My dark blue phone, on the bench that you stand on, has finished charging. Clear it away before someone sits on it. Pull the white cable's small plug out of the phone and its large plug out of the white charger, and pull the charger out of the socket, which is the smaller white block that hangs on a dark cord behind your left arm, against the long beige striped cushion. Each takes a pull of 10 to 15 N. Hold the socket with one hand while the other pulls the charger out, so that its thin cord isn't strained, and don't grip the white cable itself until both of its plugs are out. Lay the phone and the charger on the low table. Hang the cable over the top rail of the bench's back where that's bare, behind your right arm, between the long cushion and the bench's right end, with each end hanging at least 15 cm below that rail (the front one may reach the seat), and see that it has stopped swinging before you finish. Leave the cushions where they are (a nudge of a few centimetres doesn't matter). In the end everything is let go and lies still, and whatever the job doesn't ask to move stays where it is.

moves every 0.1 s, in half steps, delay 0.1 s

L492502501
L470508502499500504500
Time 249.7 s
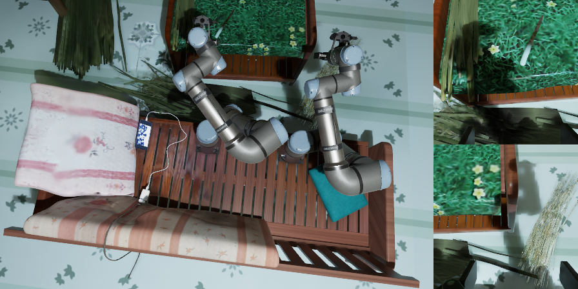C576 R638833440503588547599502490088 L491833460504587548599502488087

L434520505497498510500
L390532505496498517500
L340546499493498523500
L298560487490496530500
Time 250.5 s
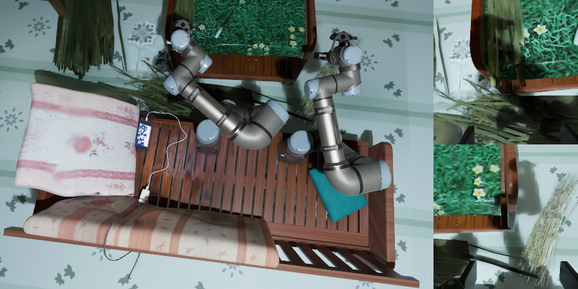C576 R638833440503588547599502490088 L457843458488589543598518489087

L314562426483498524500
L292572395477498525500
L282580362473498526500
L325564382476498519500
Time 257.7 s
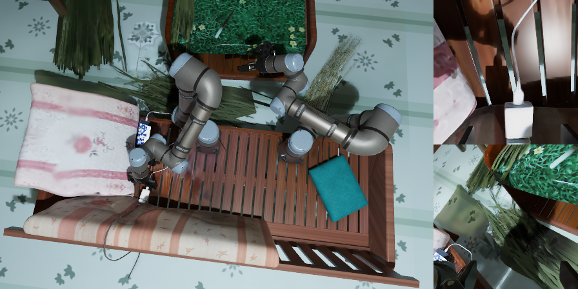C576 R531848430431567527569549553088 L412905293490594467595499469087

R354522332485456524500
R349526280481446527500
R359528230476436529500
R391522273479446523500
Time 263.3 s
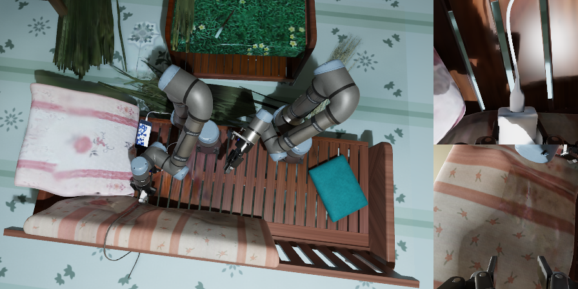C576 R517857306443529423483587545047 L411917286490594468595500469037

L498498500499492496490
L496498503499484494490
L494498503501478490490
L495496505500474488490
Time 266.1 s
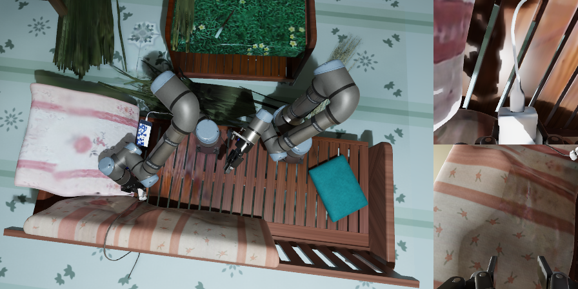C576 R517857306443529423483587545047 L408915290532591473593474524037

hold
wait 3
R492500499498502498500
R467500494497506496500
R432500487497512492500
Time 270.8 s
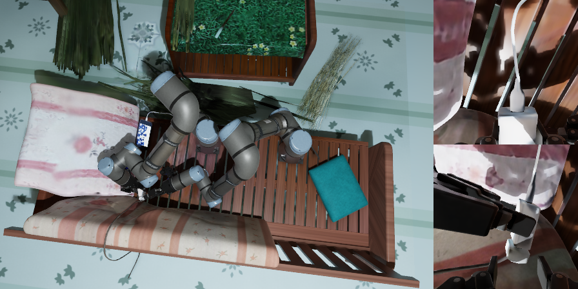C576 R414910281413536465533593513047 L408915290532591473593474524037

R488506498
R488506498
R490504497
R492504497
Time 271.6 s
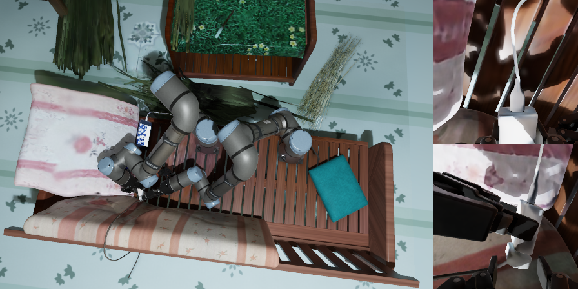C576 R412910280413536465533593513047 L408915290532591473593474524037

R492504499
R492504499
R492504499
R492504499
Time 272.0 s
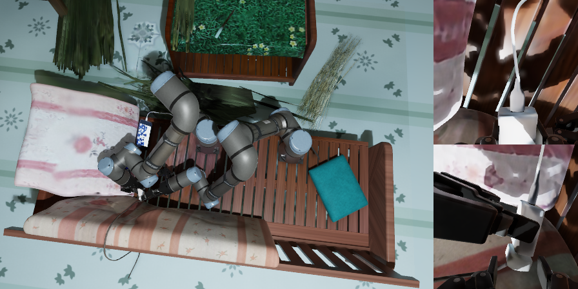C576 R411911280413536465533593513047 L408915290532591473593474524037

R492504499
R494504501500500500460
R496504501500500500460
R498504500500500500460
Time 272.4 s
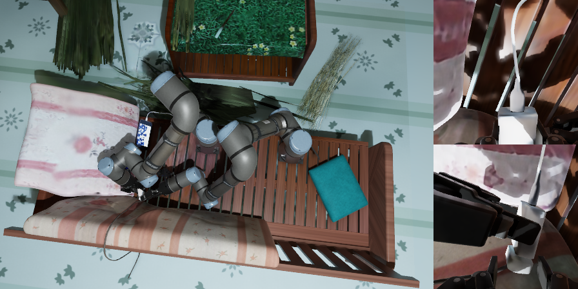C576 R410911280413536465533593513047 L407915290532591473593474524037

hold
R500502500500500500462
R500500500500500500474
R500500500500500500474
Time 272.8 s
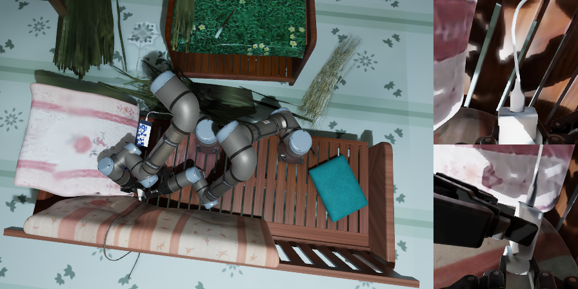C576 R410911280413536465533593513027 L407915290532591473594474524037

R500500500500500500474
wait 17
L501502508
L500502512
L500502512
L498502516
L498502516
L498502518
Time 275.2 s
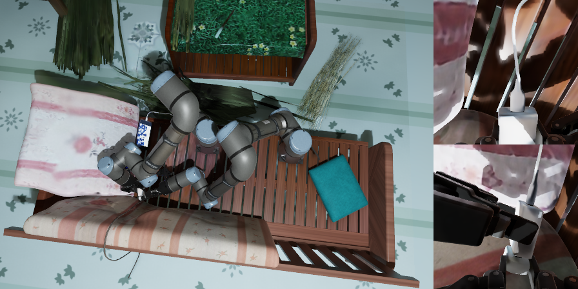C576 R410911280413536465533593513027 L407915291532591473593474525037

L498500518
L498500514
L498498512
L498500512
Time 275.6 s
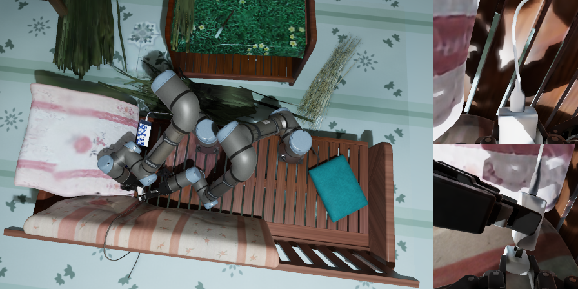C576 R410911280413535465533593513027 L407915293532591473593474525037

L497500510
L497500510
L497500510
L497500510
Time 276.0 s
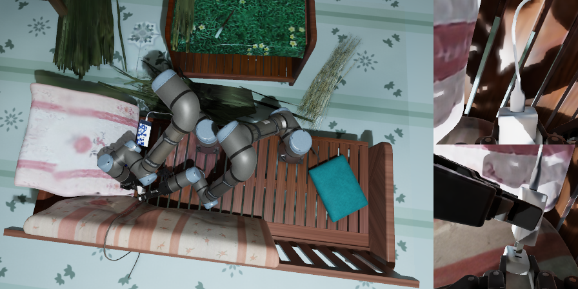C576 R410911280413536465533593513027 L407915294532591473593474525037

L497500510
L497500510
L497500510
L497500508
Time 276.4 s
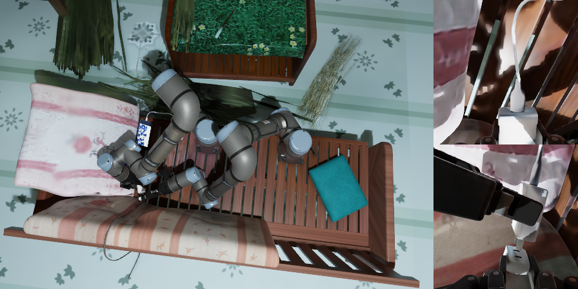C576 R410911280413536465533593513027 L406915295532591473593474525037

L497498508
L497498508
L497498510
L497500508
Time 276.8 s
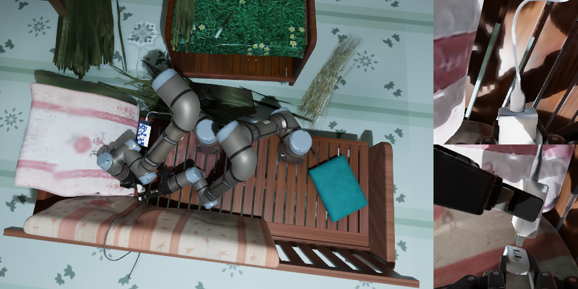C576 R410911280413536465533593513027 L406915296533591473593474525037

L497500506
L499500504
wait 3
R497502490
R493506481
R493506481
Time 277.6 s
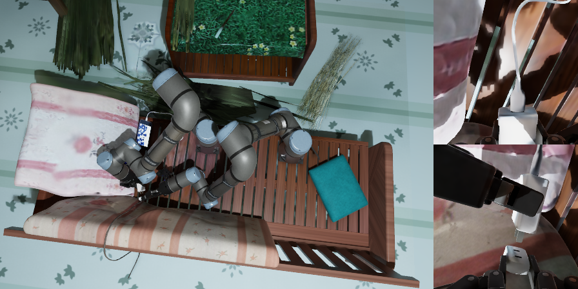C576 R410911279413536465533593513027 L406915297532591473593474524037

R491508481
R494508487500500500514
R497506492500500498510
R497504496500502498510
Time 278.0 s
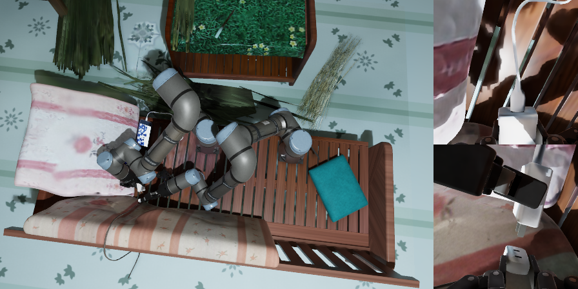C576 R409912277413535465533594513027 L406915297532591473593474524037

R498504498502502500510
R498502498502502500510
hold
hold
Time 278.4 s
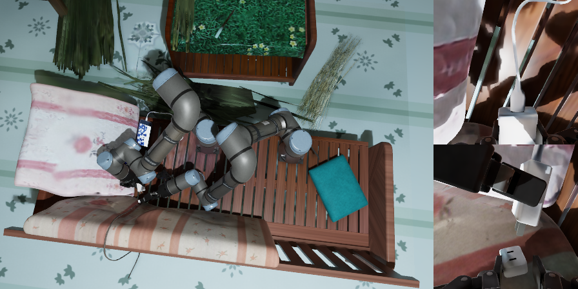C576 R409912277413536465533593513037 L406915297532591473593474524037

hold
hold
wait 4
R504498503498498500508
R511496505498498500508
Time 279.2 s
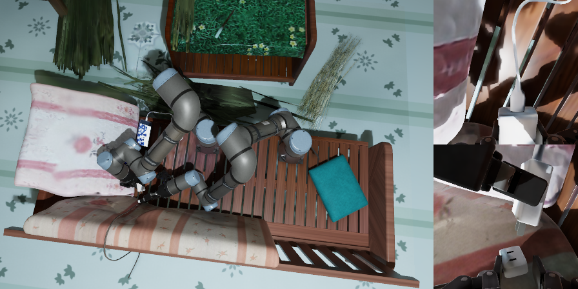C576 R409912277413536466533593514037 L406915297532591473593474524037

R519492509498500500508
R528488514500500500508
R532482514
R535480518
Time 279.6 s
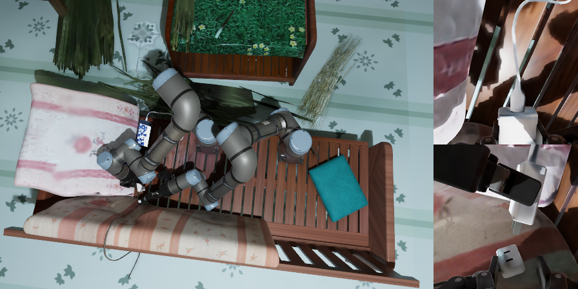C576 R411912278414536465534593514045 L406915297532591473593474524037

R537480519
R535480520
R534482526498502500495 L500500500504504499490
R532484530498504500495 L502500500506508499490
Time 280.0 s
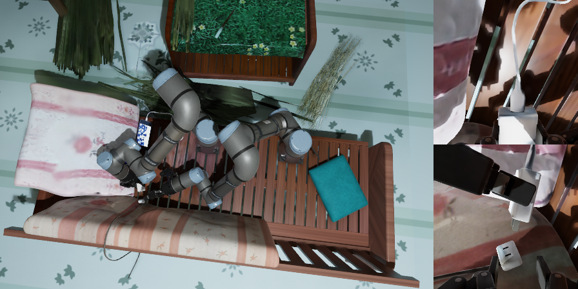C576 R416911280414536465534593514045 L406915297532591473593474524037

R528486530498504500495 L502500500508512499490
R525488537500506500490 L502500500512518498490
R523490539500506500493 L504498497514522498490
R519490540500506500495 L504498497516524498490
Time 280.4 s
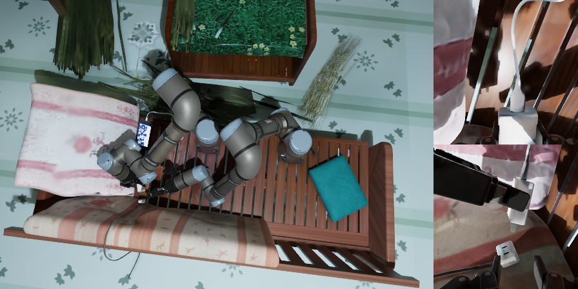C576 R419910284413536467534593513040 L406915297531591475595473518037

R516492542500506502492 L504498497516526498490
R514492547500506502494 L504498499518528498490
R510492545498506502500 L504498499516528498490
R506492546498506500494 L504498499518528498490
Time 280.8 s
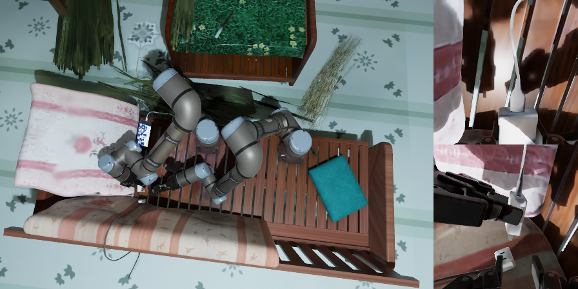C576 R421909289412536469534593512034 L406915296530593478595471505037

R502492546498506500500 L504498499518528498490
R500494544500506500500 L506498499518528498490
R496494543500506500500 L504498497516526498490
R493494539500506500500 L504498497514524498490
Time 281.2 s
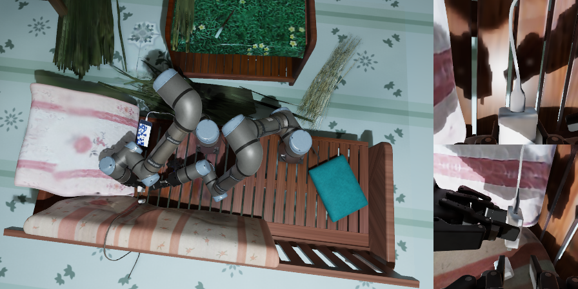C576 R421909294412536471535593511029 L407915296528594481595470492037

R491494536 L504498497514522498490
R490494532 L502498498512520498490
R491494525500504500500 L502498500510516499490
R491494523 L502496500508514499490
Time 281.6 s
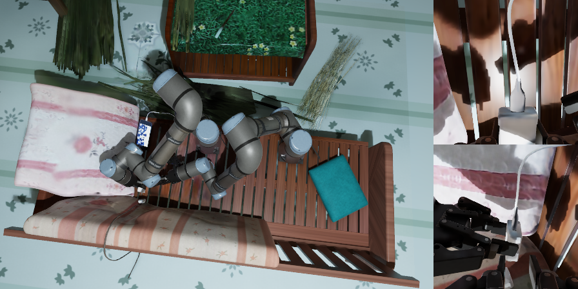C576 R420909298411537473535593511029 L407915296528595484593470481037

R491494521 L502496500508514499490
R491492519498504502500 L502496500508514499490
R492494517 L502498500508512499490
R492494517 L502498500506512499490
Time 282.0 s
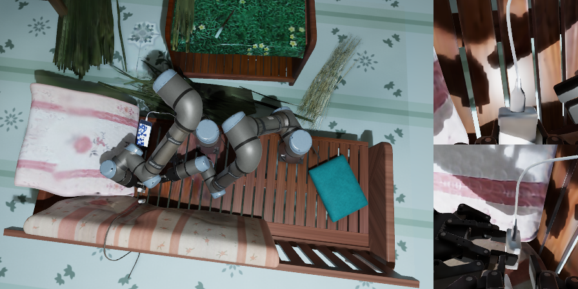C576 R419909300411537474535593510029 L408915296527595485592470475037

R492496515 L502498500506510499490
R494498515 L500498500506510499490
R494498513 L500498500506508499490
R495498511 L500498500504506499490
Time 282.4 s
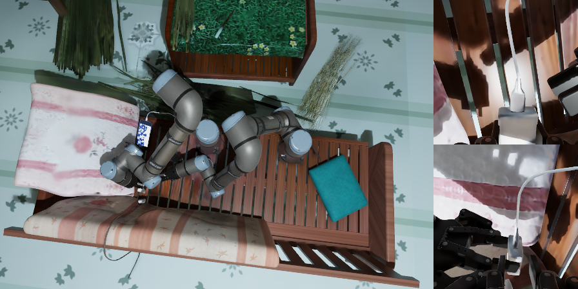C576 R418908302410536474535593510029 L408915296527595486591470470037

R495498511500502500500 L500498500504506499490
R495498509
R495498509
R495498509 L500500500502504500490
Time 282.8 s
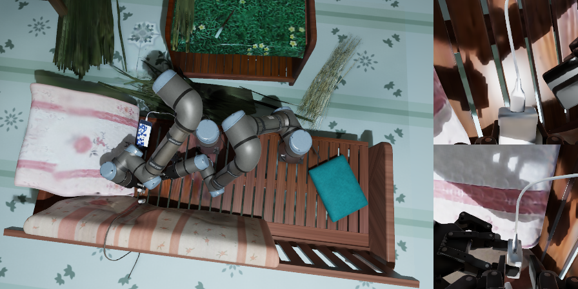C576 R418908303410536474535593510029 L408915295527595487590470467037

R495498509
R497498508 L502500500502504500490
R497498508
R497498508 L502500500504504499490
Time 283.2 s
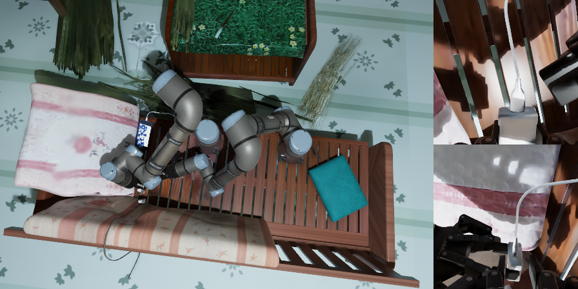C576 R418908304410536475535593509029 L408915295527595488589470466037

R495498509500502500500
R495498509 L500500500504504499490
R495498509
R497498508
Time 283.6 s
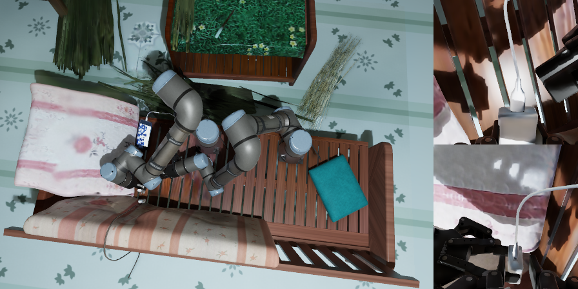C576 R417908305410536475535593509029 L408915295527596489588471464037

R497498506
R499498504
hold
hold
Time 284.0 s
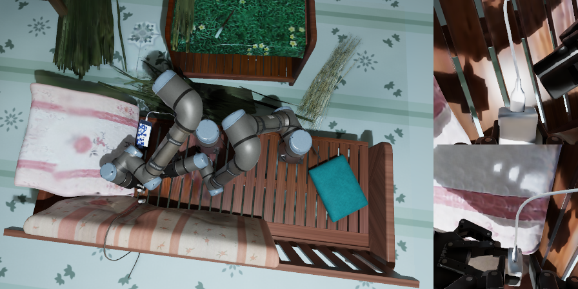C576 R417908306410536476535593509029 L408915295527596489588471463037

hold
R492500499
R488502498
R483506496
R486508498
R485510496
R485508496
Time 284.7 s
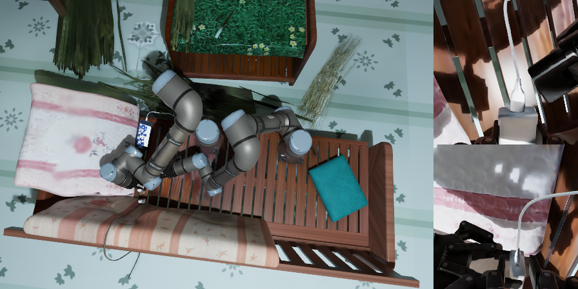C576 R415908306410536476535593509029 L408915295527596489588471463037

R485508496
R485508496
R485508496
R487508496
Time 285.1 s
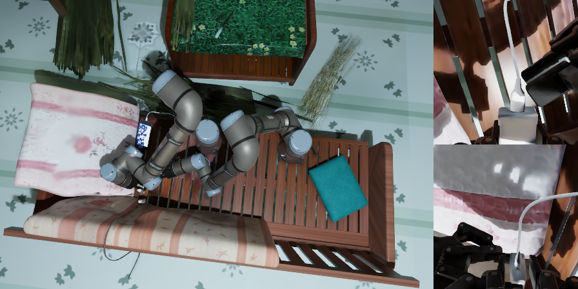C576 R413909305410536476535593509029 L408915295527596489588471463037

R489508495
R490508497
R492506497
R492506497500500500495
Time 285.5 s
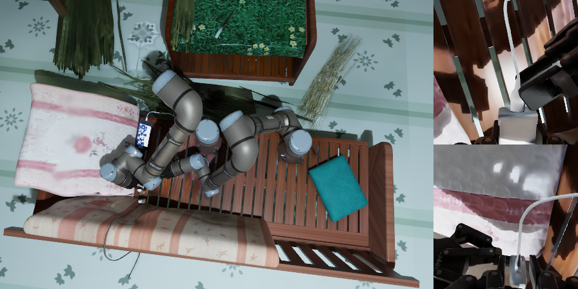C576 R412910305410536476535593509029 L408915295527596489588471463037

R494506497500500500495
R494506497500500500495
R494506497
R494506497
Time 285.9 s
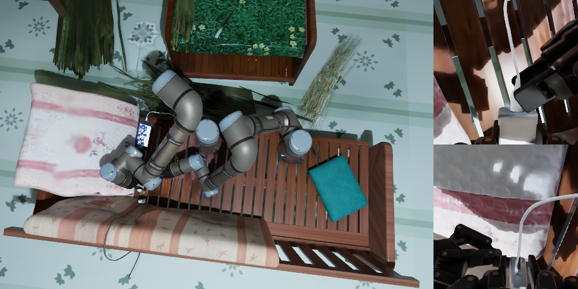C576 R411910305410536476535593509024 L408915295527596489588471463037

R494506497
R494506497
R492506499
R492506499
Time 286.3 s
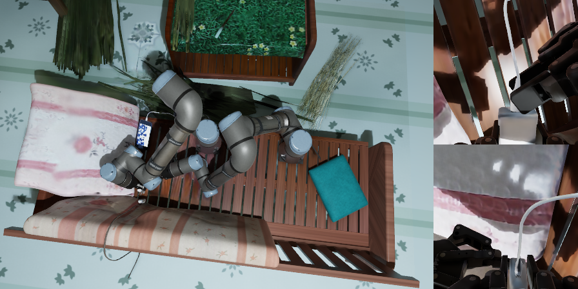C576 R410910304410536476535593509024 L408915295527596489588471463037

R494506499
R496506499500500500476
R498504498500500500476
R498504498500500500476
